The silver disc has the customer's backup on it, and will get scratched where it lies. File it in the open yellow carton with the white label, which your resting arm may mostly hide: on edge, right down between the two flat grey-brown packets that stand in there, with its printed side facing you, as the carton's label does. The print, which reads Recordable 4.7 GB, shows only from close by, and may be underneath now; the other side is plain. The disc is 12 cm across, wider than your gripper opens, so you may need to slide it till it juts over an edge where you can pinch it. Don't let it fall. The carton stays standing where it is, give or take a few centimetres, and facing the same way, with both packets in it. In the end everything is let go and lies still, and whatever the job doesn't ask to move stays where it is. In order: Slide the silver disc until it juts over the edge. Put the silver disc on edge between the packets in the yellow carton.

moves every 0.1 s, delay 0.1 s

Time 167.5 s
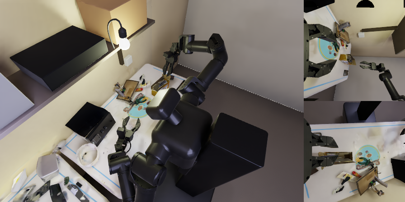C553 R525722491476594475428500569027e596634444 L462735394523517596597500477065e475729252

hold
hold
hold
hold
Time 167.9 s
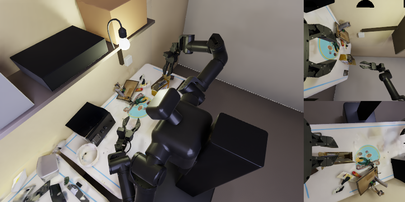C553 R525722490476594475428500569027e596634444 L462735394523517596597500477065e475729252

done
